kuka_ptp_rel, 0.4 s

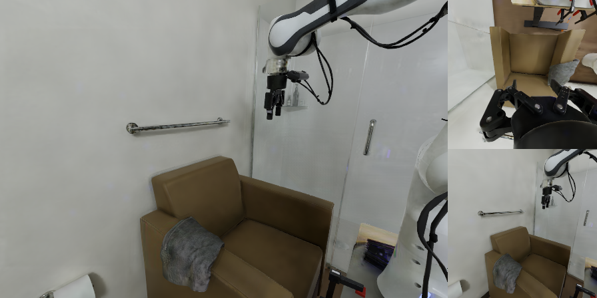R joints -5 -17 -11 -121 -9 110 -17, 466 -168 400, 7 -15 -99, -9 98 -16, 88. Camera 123 541 424, 64 -74 -21, -75 -66 2

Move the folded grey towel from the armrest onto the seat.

PTP_REL {A1 0.38, A2 3.53, A3 -2.66, A4 -1.56, A5 8.17, A6 3.33, A7 -3.33}
